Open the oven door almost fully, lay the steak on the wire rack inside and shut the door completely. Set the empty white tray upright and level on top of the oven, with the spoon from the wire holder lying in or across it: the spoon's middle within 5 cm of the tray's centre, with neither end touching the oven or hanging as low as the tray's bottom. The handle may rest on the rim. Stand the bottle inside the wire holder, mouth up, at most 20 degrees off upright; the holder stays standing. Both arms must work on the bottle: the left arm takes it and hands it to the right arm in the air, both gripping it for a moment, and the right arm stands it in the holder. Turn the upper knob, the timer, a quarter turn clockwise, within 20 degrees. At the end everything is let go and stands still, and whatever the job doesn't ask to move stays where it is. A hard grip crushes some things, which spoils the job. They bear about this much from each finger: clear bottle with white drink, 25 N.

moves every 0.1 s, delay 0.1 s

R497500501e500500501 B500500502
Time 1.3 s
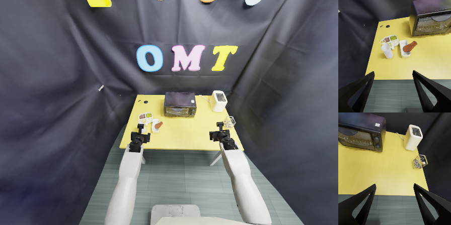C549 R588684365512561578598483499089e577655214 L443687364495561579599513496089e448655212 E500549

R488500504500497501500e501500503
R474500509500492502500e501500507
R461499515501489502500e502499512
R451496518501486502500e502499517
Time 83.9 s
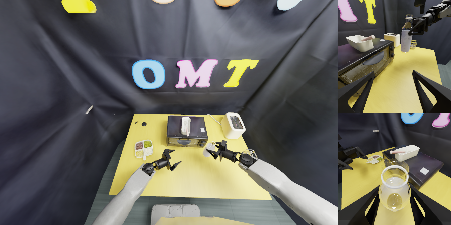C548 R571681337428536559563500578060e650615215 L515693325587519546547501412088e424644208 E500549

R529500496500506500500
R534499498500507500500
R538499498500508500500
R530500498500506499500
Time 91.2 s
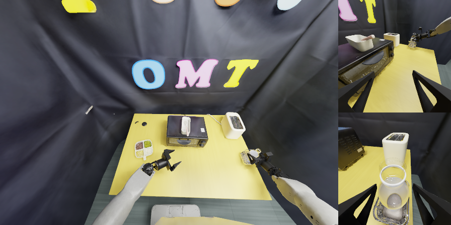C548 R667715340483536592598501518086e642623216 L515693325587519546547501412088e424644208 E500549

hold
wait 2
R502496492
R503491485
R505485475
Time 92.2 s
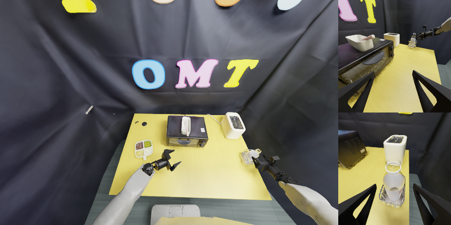C548 R668709331483535592598501518086e649616206 L515693325587519546547501412088e424644208 E500549

R503481485
R505476483
R503480484
R503477484
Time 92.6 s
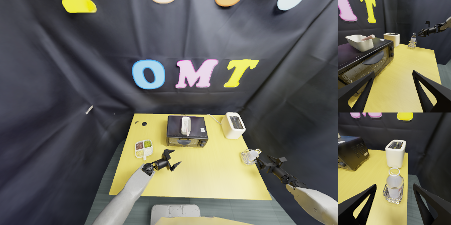C548 R669698326482534592598501518086e655606199 L515693325587519546547501412088e424644208 E500549

R502482488
R502480487
R501483489
R500490494
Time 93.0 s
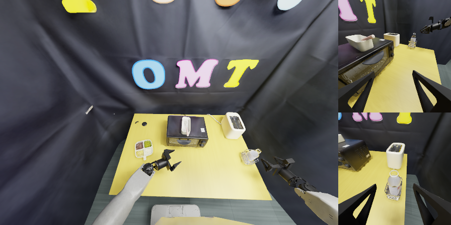C548 R670690322483535592598501518086e660598195 L515693325587519546547501412088e424644208 E500549

R500499496
R501502498
hold
hold
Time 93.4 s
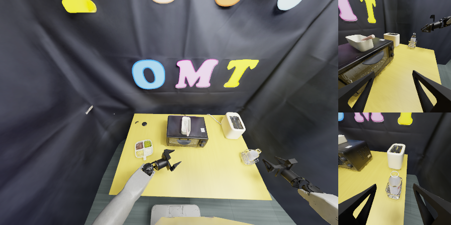C548 R670690321482535592598500519086e662595194 L515693325587519546547501412088e424644208 E500549

hold
hold
hold
hold
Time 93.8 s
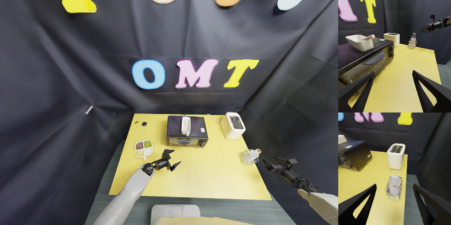C548 R670690321482535592598500519086e662595194 L515693325587519546547501412088e424644208 E500549

hold
hold
hold
hold
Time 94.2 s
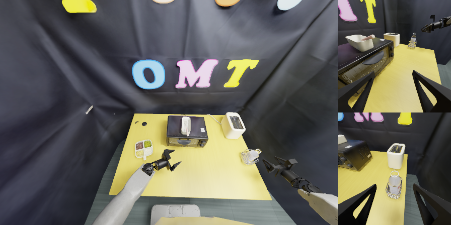C548 R670690321482536592598500519086e662595194 L515693325587519546547501412088e424644208 E500549

hold
hold
hold
hold
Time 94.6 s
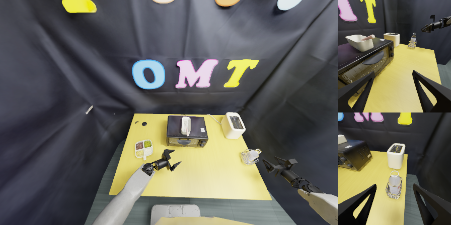C548 R670690321482536592598500519086e662595194 L515693325587519546547501412088e424644208 E500549

done
